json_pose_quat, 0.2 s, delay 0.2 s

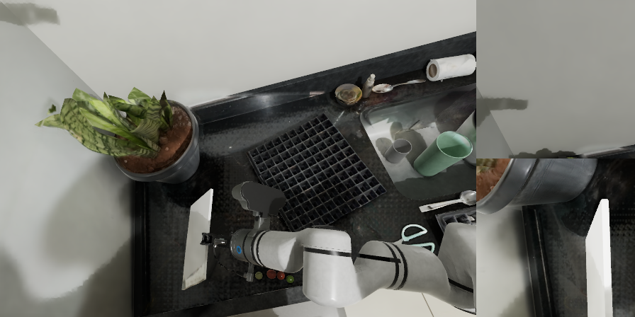R 256 117 137, 29 65 -70, -15 -69 -71, 7. L 525 222 603, 63 -7 -77, -14 -99 -3, 62. Camera 149 -38 718, 45 8 -89, -17 -97 -17
{"right": {"position": [0.256, 0.117, 0.137], "rotation": [0.372, -0.913, 0.125, -0.106], "gripper": 0.007}, "left": {"position": [0.525, 0.222, 0.603], "rotation": [0.009, 0.939, -0.072, 0.336], "gripper": 0.062}}

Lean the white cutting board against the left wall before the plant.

{"right": {"position": [0.255, 0.166, 0.134], "rotation": [0.319, -0.939, 0.086, -0.097], "gripper": 0.000}}
